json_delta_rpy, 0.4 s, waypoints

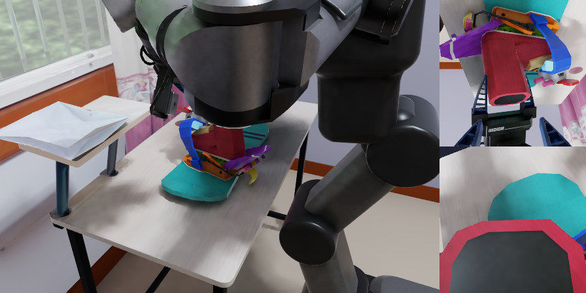R 280 -8 174, 2 66 -75, 95 -25 -19, 80. L 283 159 313, 3 -59 -81, 100 6 0, 46. Camera -64 816 601, 35 -79 -50, -91 -41 0

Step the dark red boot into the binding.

{"right": {"position": {"x": 5.8, "y": -1.9, "z": -5.3}, "rotation": {"roll": -0.5, "pitch": -2.1, "yaw": 0.0}, "grip": 0.39}, "left": {"rotation": {"roll": 0.0, "pitch": -0.1, "yaw": -0.1}, "grip": 0.45}}
